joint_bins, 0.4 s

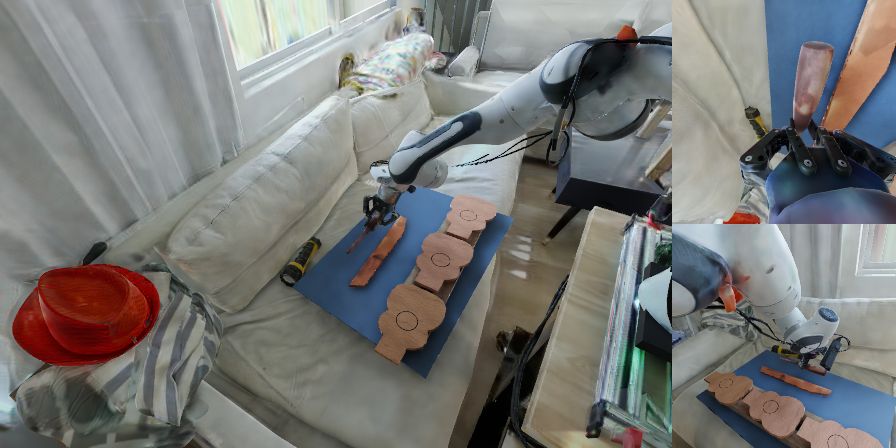R joints -42 94 37 -66 -18 152 -123, 692 -103 116, 25 42 -87, -96 -3 -29, 28. Camera 261 548 856, 49 -54 -68, -78 -62 -7

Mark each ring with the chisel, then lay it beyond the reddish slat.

137 133 122 141 145 125 118 0
